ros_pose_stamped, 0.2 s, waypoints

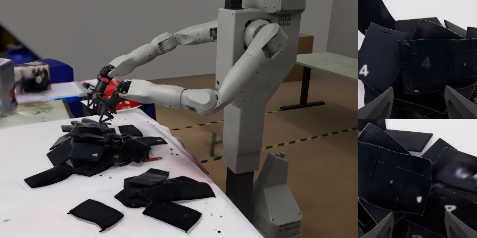R 775 -376 252, 53 24 -81, 33 -94 -7, 59. L 765 -140 260, 58 -30 -76, -10 -95 30, 59. Base. Camera 1031 1758 935, -32 -88 -34, -94 35 0
right_pose: {position: {x: 0.7749, y: -0.3763, z: 0.2520}, orientation: {x: -0.940, y: -0.150, z: -0.294, w: 0.082}}
right_gripper: {position: 0.0592}
left_pose: {position: {x: 0.7654, y: -0.1400, z: 0.2597}, orientation: {x: 0.937, y: 0.001, z: 0.311, w: 0.158}}
left_gripper: {position: 0.0593}
base: {forward: 0.0000, left: 0.0000, turn_left: 0.000}

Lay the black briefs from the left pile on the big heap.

right_pose: {position: {x: 0.7688, y: -0.3760, z: 0.2642}, orientation: {x: -0.939, y: -0.148, z: -0.300, w: 0.082}}
right_gripper: {position: 0.0627}
left_pose: {position: {x: 0.7602, y: -0.1385, z: 0.2696}, orientation: {x: 0.936, y: 0.003, z: 0.313, w: 0.161}}
left_gripper: {position: 0.0628}
base: {forward: -0.0001, left: 0.0000, turn_left: 0.000}
